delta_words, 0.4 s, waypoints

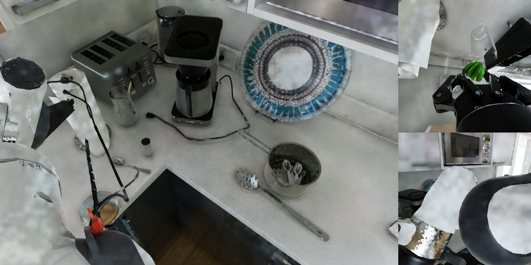R -537 548 477, -62 73 28, -40 1 -91, 56. Camera 823, 0 78 63, 100 0 0

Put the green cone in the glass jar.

R left 52 down 17 near 20 tipnear 1 ccw 8 close 40
